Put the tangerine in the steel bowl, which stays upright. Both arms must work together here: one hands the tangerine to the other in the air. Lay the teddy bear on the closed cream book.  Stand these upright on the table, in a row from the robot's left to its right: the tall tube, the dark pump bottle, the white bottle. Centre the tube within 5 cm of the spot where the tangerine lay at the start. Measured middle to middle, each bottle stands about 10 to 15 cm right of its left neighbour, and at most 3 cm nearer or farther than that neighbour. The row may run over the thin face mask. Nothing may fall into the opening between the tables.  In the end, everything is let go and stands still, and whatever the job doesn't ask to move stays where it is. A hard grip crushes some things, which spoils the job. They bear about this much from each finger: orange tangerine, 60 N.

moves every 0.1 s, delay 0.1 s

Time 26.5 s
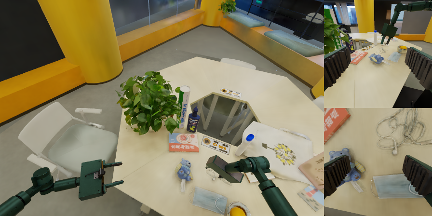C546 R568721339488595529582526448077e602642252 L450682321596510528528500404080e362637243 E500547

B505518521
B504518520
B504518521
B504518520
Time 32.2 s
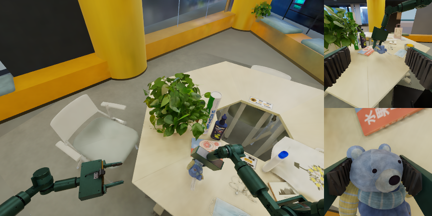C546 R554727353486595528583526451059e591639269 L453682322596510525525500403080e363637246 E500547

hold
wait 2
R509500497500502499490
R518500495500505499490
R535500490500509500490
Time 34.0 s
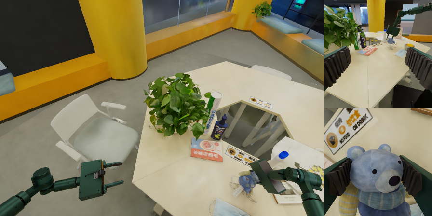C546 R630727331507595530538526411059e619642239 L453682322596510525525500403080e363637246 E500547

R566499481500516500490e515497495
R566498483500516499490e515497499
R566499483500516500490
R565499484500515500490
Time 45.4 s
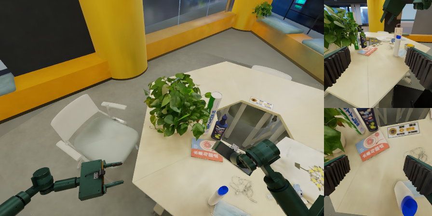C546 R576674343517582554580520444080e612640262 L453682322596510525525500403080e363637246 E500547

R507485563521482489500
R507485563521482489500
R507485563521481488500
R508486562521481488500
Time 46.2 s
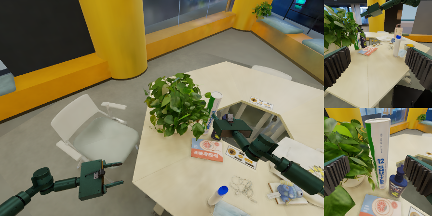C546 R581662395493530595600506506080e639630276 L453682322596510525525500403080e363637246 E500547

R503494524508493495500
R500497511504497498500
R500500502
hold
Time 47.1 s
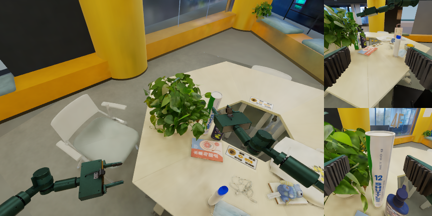C546 R583661405486521597599499515080e638629280 L453682322596510525525500403080e363637246 E500547

R499511527
R496513531
R495513533
R494511528
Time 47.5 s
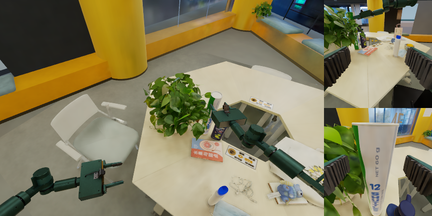C546 R583666417486521597599499514080e629630285 L453682322596510525525500403080e363637246 E500547

R494509523
R496506515
R497503509
R499501504
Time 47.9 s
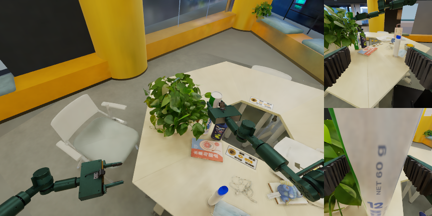C546 R582669425486520597599499514080e616631289 L453682322596510525525500403080e363637246 E500547

hold
hold
hold
R501500501500500499460e505498503
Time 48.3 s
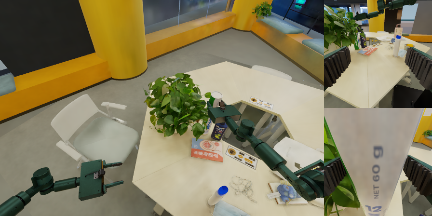C546 R582670426486520597599499514080e615631290 L453682322596510525525500403080e363637246 E500547

R500500501500500499460e504498502
R500499501500499500460
R501500500500500500460
R500497501500500500460
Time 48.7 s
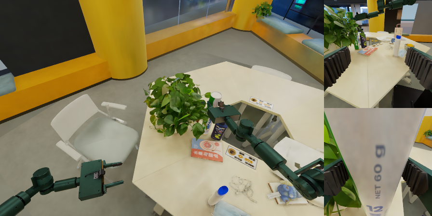C546 R581670426486521597599499515068e615631290 L453682322596510525525500403080e363637246 E500547

R499494502500500500460
R499485503
R499477503
R500471503
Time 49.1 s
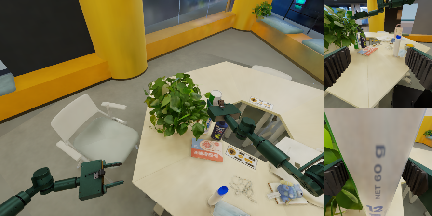C546 R580666426486521597599499515068e621628293 L453682322596510525525500403080e363637246 E500547

R501469502
R502476501
R502484501
R502493500
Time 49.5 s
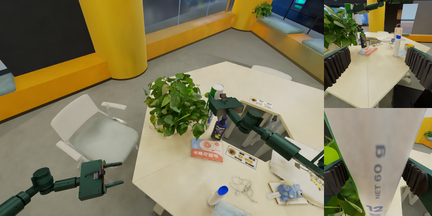C546 R580655427486520597599499515068e630622297 L453682322596510525525500403080e363637246 E500547

R502498500
R502501500
R502501500
hold
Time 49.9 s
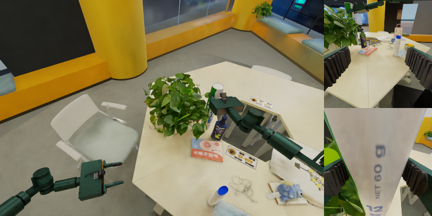C546 R580654427486521597599499515068e631621298 L453682322596510525525500403080e363637246 E500547

hold
hold
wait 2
R498498492
R497495484500499500490
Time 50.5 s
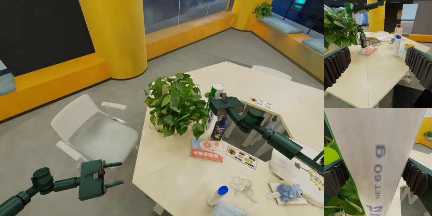C546 R580654426486521597599499515067e633621298 L453682322596510525525500403080e363637246 E500547

R495491467500498500490
R494488454500497499490
R493488444499496499490
R494487439499496500490
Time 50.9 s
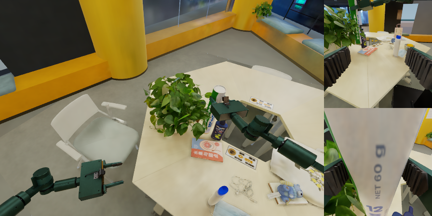C546 R577648411482520596598499518067e642621291 L453682322596510525525500403080e363637246 E500547

R497489437500496500490e527504464
R499490437500496500490e525505461
R493496442499496500490
R485500447500496499490
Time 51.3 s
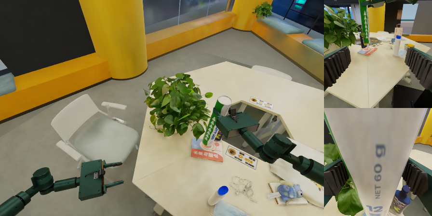C546 R575644385476521595597500524067e652623277 L453682322596510525525500403080e363637247 E500547

R469505455500496500490
R456509461500496500490
R448512465500496500490
R445513467500496500490
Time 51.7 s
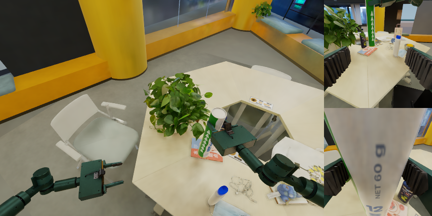C546 R563646368472521594596499529067e648628268 L453682322596510525525500403080e363637246 E500547

R443512468499496501490
R443512468499496501490e452520469
R445513468500496500490e452516466
R447514468500497500490
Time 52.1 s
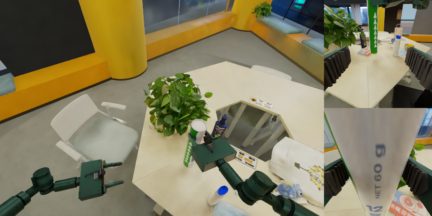C546 R537652354466521592594499535067e627638256 L453682322596510525525500403080e363637246 E500547

R458519475500497501490
R469524482
R484526490
R492526496
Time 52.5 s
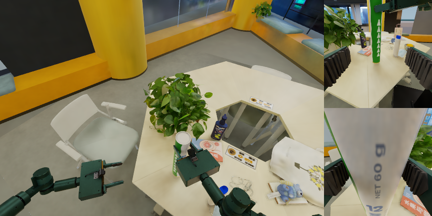C546 R521661345463521590592499538067e613641246 L453682322596510525525500403080e363637246 E500547

R497519499
R500513500
R500508500
R500506499
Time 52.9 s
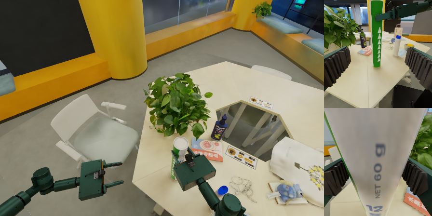C546 R520669344462521590592499539067e610641243 L453682322596510525525500403080e363637246 E500547

R500502499
hold
hold
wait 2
R499500500500499500514
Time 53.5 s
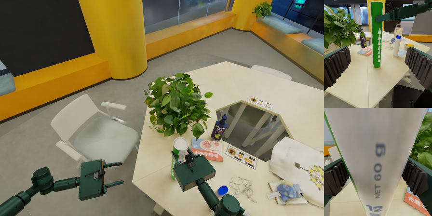C546 R520670344462521590592499539067e610641243 L453682322596510525525500403080e363637246 E500547

R499500500500498500514
R501500495500499500511
R504500490
R511501477
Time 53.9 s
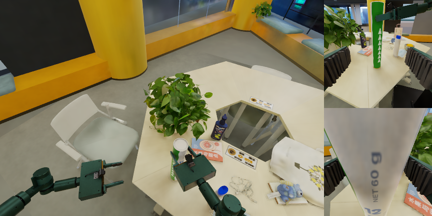C546 R520669343461520590592499540080e612641242 L453682322596510525525500403080e363637246 E500547

R517501466
R530504467498501499480
R539504472497502499480
R548507493496504499488
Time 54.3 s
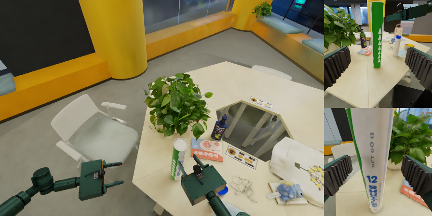C546 R529669330462522590592500539068e620639234 L453682322596510525525500403080e363637247 E500547

R552509512494506498500
R550509531493507498500
R544509540493507499500
R541508549494507499500
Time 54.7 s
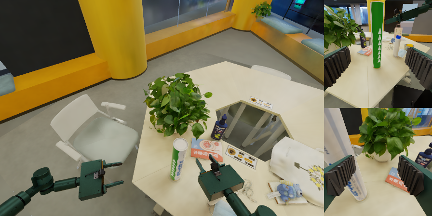C546 R550674337472531591596501530062e633636237 L453682322596510525525500403080e363637246 E500547

R539508552494507499500
R539507554494507498500
R538508553493507498500
R538507553493507499500e509491540
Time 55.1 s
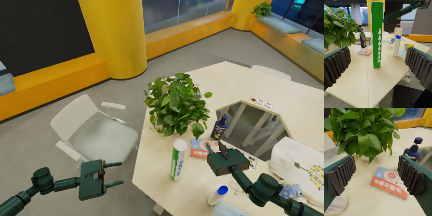C546 R567678358482540590598501519062e640635254 L453682322596510525525500403080e363637246 E500547

R539507553494507499500e507490537
R540507552494508499500
R540506553494508499500
R536505549494506499500
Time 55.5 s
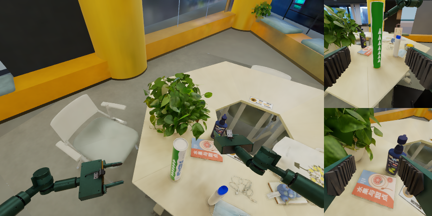C546 R584682379494550587600501507062e643630271 L453682322596510525525500403080e363637246 E500547

R533504544495506499500
R524502532497504499500
R515500522498502500500
R506499511
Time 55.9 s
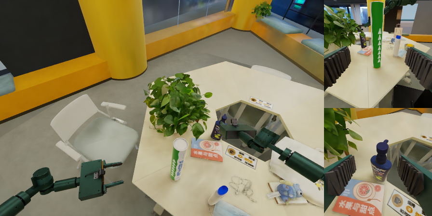C546 R597684395501555584600499499062e644625283 L453682322596510525525500403080e363637246 E500547

R501498503e498501500
Re498502497
hold
hold
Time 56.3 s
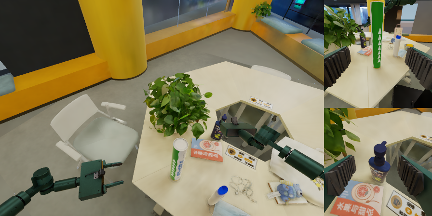C546 R598684397502556583600499498062e644625284 L453682322596510525525500403080e363637246 E500547

hold
R501504504
R502508507
R504515513
R505519519
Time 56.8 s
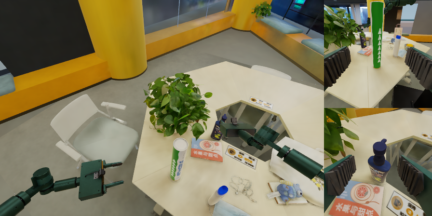C546 R599687399501556583600499499062e642625285 L453682322596510525525500403080e363637246 E500547

R503520524
R500520527
R499515525
R499512522
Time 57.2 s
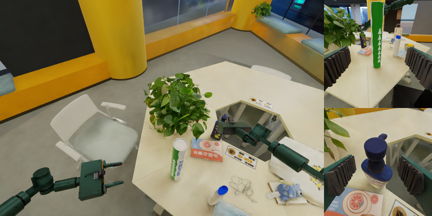C546 R601696408502556583600499499062e635625291 L453682322596510525525500403080e363637246 E500547

R499508515
R498504509
R498501504
hold
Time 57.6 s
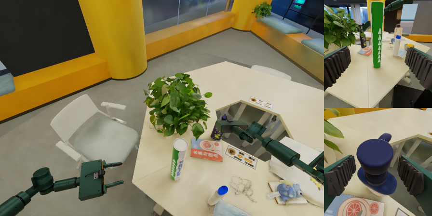C546 R601700414501556583600499499062e629624295 L453682322596510525525500403080e363637246 E500547

hold
hold
R501499500500501499460
R501500499500501499460
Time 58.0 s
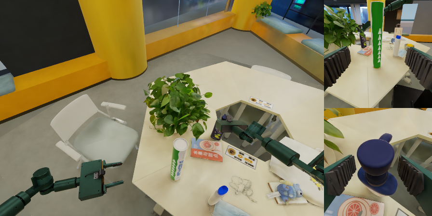C546 R601699414502556583600499498057e628624296 L453682322596510525525500403080e363637246 E500547

R500500499500500500460
R500499500500500500460
R500500500500500500467
R500500500500500500467
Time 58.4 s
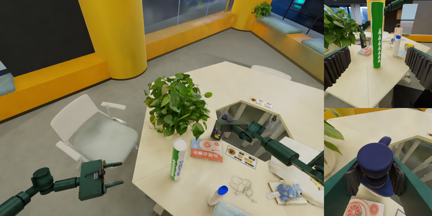C546 R601699414502556583600499498035e628624296 L453682322596510525525500403080e363637246 E500547

R500492500500500500467
R500484501
R500474502
R501463504
